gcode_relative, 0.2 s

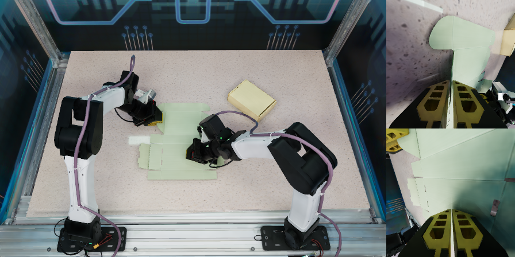R 270 12 14, 14 63 -77, -1 -78 -63, 0. L 413 122 18, 3 -63 -77, 2 -77 63, 6. Camera -163 7 951, 50 -1 -86, -1 -100 0

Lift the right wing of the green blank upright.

T1 G91 G1 X0.0 Y0.0 Z0.0 A0.1 B-0.1 C0.1 S0.0
T2 G91 G1 X0.2 Y-0.8 Z0.9 A0.1 B-0.1 C0.2 S0.0
